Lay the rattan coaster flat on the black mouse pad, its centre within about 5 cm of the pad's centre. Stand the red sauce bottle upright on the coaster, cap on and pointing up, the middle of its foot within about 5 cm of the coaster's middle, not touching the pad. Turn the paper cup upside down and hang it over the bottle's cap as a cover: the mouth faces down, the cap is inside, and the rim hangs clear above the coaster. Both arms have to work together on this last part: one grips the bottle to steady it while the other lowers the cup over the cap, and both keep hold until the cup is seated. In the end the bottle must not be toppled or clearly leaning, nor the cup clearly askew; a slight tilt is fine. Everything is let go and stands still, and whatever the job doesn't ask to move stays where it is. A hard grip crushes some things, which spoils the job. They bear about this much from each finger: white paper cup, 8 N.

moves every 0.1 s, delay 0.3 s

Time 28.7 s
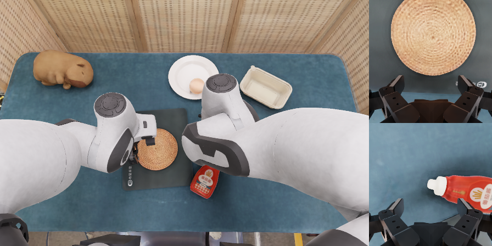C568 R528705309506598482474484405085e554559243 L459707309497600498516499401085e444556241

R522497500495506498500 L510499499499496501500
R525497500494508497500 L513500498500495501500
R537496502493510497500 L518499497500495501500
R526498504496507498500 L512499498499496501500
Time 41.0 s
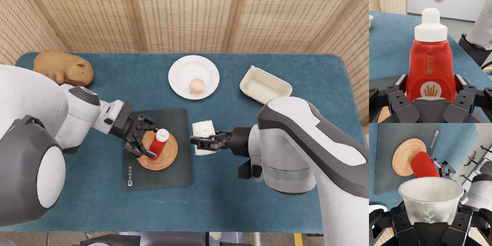C568 R510664305420555524441432457057e558551202 L482695307584543468473481405073e440567263

R469492507519501504500 L497498501503509488490
R468493507519500504500 L499498500502508489490
R468493507519500504500 L501503500501505493490
R469494508519500504500 L501509501500502497490
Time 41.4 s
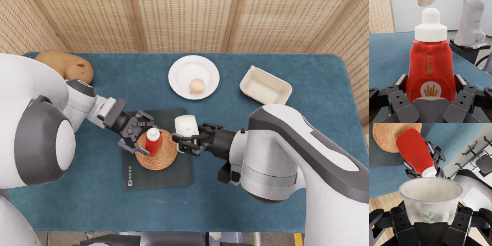C568 R496659308417539539445445437057e557551202 L478695309586527456456495411073e438577274

R469496507519500504500 L500510500
R469498508519500505500 L501506499
R473501507519501505500 L501504500
R476503507519501504500 L501503500
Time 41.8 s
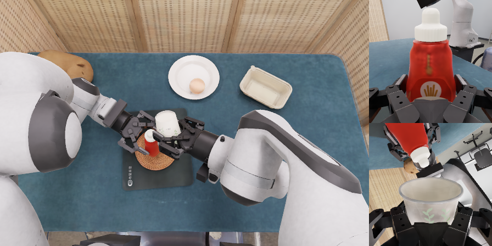C568 R483656310415522547448461424057e554551209 L478697309584522451450500413073e437582279

R483506506518500504500 L501503501
R487507505518500504500 L501503501
R494507503519500505500 L501503501
R497505502519500505500 L501502500
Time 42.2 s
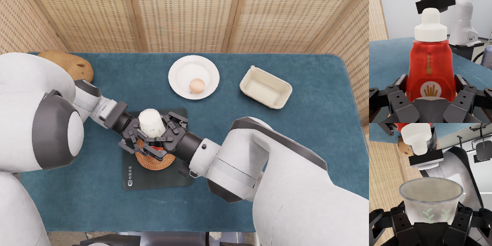C568 R473656313414503551450481416057e551553223 L478699309584522451450500414073e437584280

R499508501511499503500 L501502500
R499511501 L501502500
R499508500 L501502500
R499506500 L501502500
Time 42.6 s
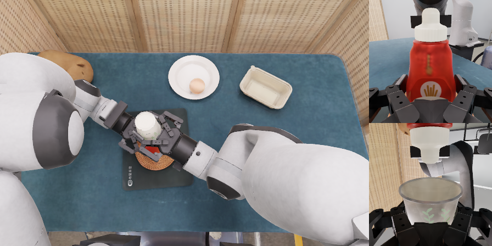C568 R470659314414485550450499413057e549558239 L478699309584521451450500414073e436584280

R499508500 L501502500
R499508500 L501502500
R499507500 L501502500
R499507500 L501502500
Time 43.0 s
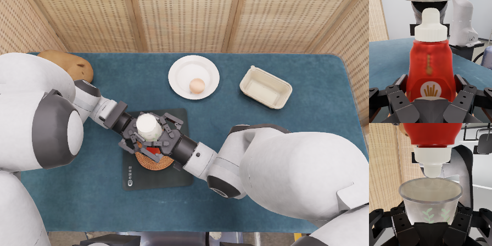C568 R470662314414485549450500413057e549560244 L478699309585521451450500413073e436584281

R499504500 L501502500
L501502500
L501502500
L501502500
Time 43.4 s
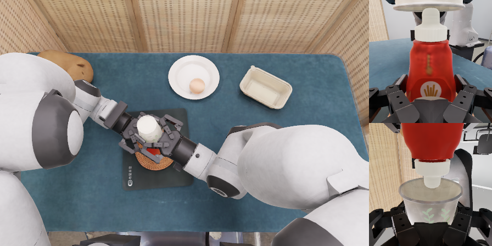C568 R470665314414485549450500413057e548562247 L478699309585521451450500413073e436584281

L501502500
L501502500
L500502500
L500502500
L500502500
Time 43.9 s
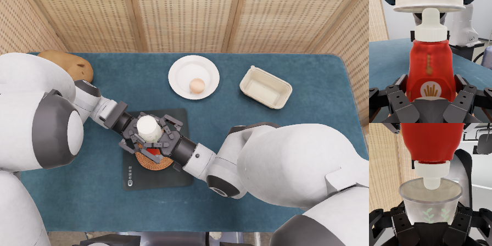C568 R470665314414484549451500413057e548563249 L478699309585521451450500413073e436584281

L500502500
L500502500
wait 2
R500513500
R499526499
R499523500
R499518501
R499513501
R500518500
R500517500
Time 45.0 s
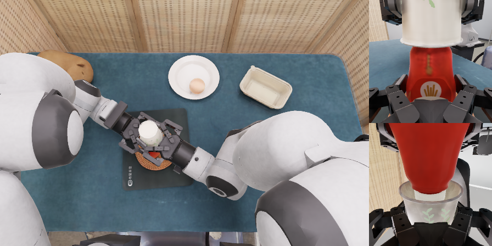C568 R470673313414484549450500413057e547568256 L478700309585521451450500413073e436584281

R500511501
R499509501
R500507500
R500507500
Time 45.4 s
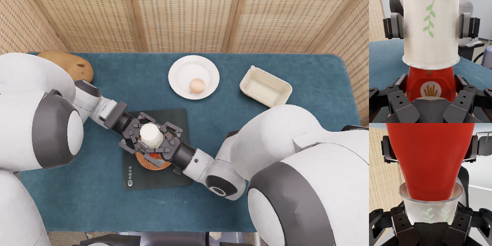C568 R470679313414484549451500413057e547573261 L478700309585521451450500413073e436584281

R500507500
R499506500
R499505500
R500504500
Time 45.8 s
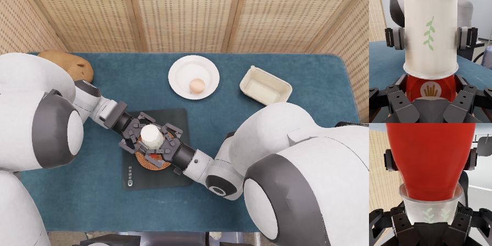C568 R470682313414484549451500413057e546575264 L478700309585521451450500413073e436584281

R500503501
hold
hold
hold
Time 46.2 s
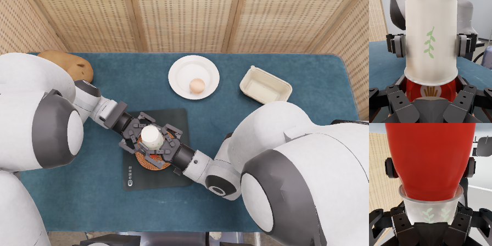C568 R470684313414484549451500413057e546577265 L478700309585521451450500413073e436584281

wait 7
R501501500500501499528
R501501499500501499528
R500499499500500500524
R499496499500500501515
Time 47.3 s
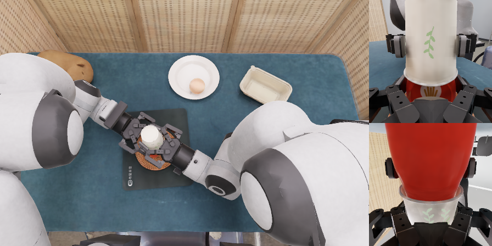C568 R470684314414484549451500413059e546577266 L478700309585521451450500413073e436584281

R500498500500500500506 L500501500500500500514
L500501500500500500512
R501499499 L499501501500500501512
L499498501499500500507
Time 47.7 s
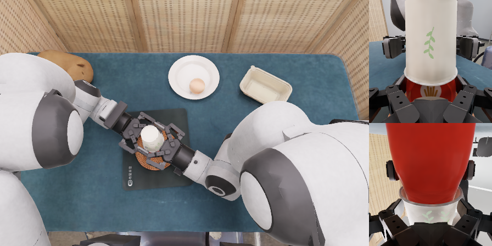C568 R470684314414485549450500413085e546577266 L478700309585521451450500413073e436584281

R507500496 L492496505
R513499493 L486496507
R524497486 L475494512
R530494483 L470491515
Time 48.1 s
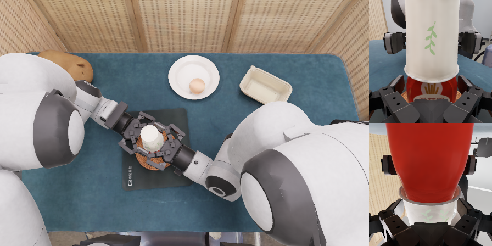C568 R470684313414485549450500413085e546577266 L478701309585522451450500413085e436585281

R522494487 L477491512
R520490488 L479488510
R518487487 L481485510
R523485486 L477482512
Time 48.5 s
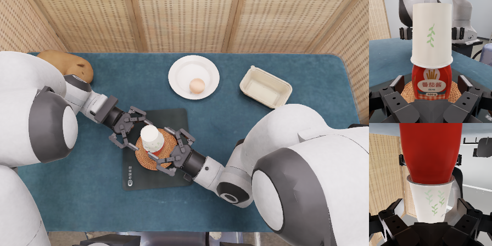C568 R478683309415485550450500414085e549575264 L470700314585521452451500413085e433586282

R516490492 L483487507
R512482493 L487479505
R514470491 L486467507
R513475491 L486471506
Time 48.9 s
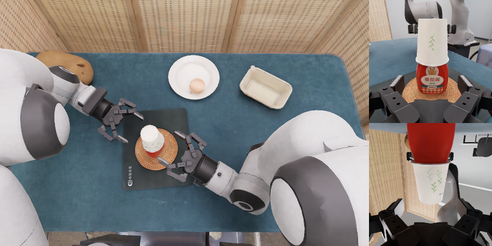C568 R487678304415485550450501414085e554569258 L461695319585521452451500413085e429587282

R506491496 L492487500
R498505500 L501502496
R498503501 L502501498
L497495501
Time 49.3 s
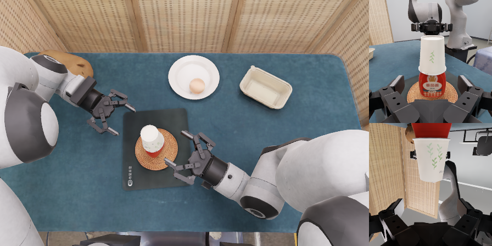C568 R492669301415485550450501414085e556561247 L456685323585522452451500413085e427583280

L496496500
L500499498
L502501499
hold
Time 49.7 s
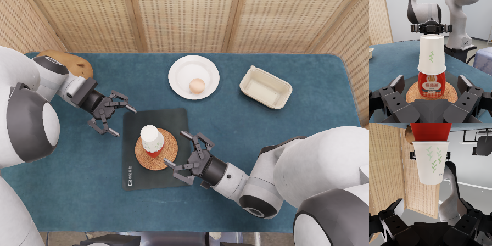C568 R491670301414485549450501413085e556562249 L456686322585521451450500413085e427584280

hold
hold
hold
hold
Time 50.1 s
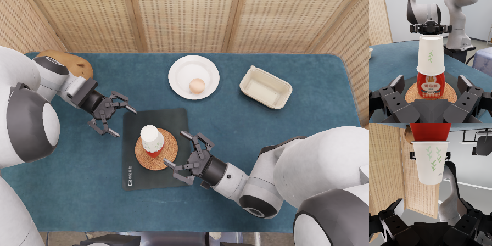C568 R491670301414485549450501413085e556562249 L457686321585521451450499413085e427584280

hold
hold
hold
hold
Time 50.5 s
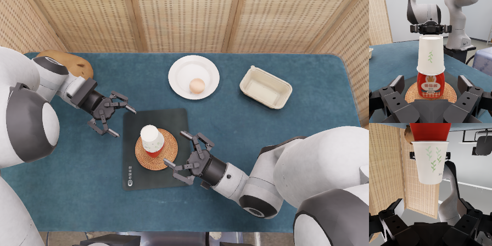C568 R491670301414485549450501413085e556562249 L457686321585521451450499413085e427584280

hold
hold
hold
hold
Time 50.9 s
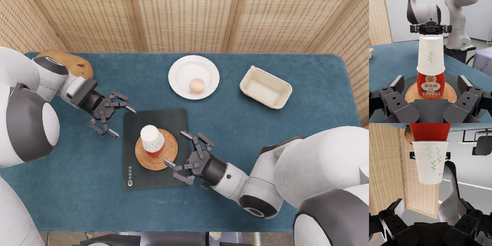C568 R491670301414485549450500413085e556562249 L457686321585521451450499413085e427584280

hold
hold
hold
hold
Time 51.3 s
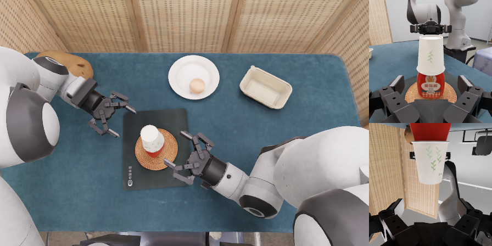C568 R491670301414485549450500413085e556562249 L457686321585521451450499413085e427584280

done
